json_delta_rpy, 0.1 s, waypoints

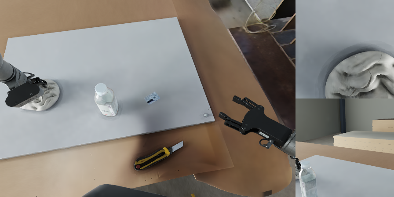R 360 -174 258, 55 79 -26, 82 -57 0, 62. L 405 526 76, 24 21 -95, -68 73 -1, 61. Camera 128 17 708, 44 8 -89, 17 -99 0

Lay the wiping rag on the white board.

{"right": {"position": {"x": -0.2, "y": 0.3, "z": 0.0}, "rotation": {"roll": -0.1, "pitch": -0.4, "yaw": 0.1}, "grip": 1.00}, "left": {"position": {"x": -1.7, "y": -2.0, "z": -6.0}, "rotation": {"roll": -0.3, "pitch": 0.3, "yaw": -0.1}, "grip": 0.00}}
